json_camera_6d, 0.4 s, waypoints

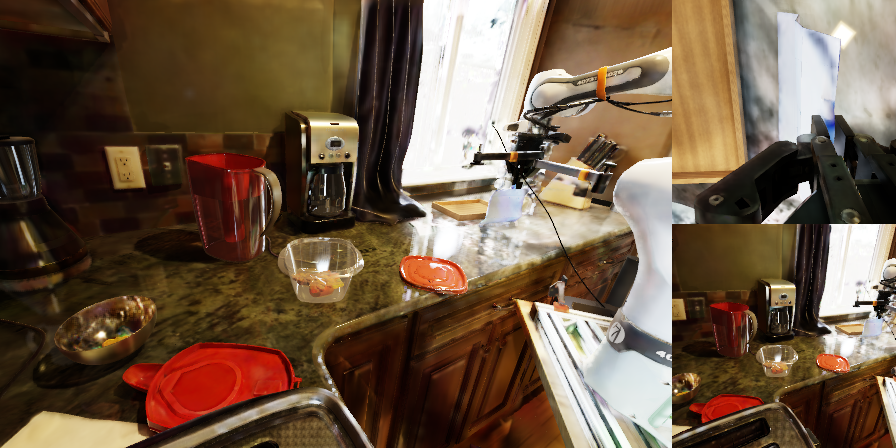R 626 -137 965, -5 93 37, 29 36 -89, 9. Camera 362, 4 -93 -37
{"arm": {"position": [0.626, -0.137, 0.965], "rotation": [0.956, -0.064, 0.286, 0.290, 0.364, -0.885], "gripper": 0.009}}

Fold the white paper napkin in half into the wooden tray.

{"arm": {"position": [0.627, -0.139, 0.962], "rotation": [0.953, -0.072, 0.293, 0.299, 0.362, -0.883], "gripper": 0.000}}
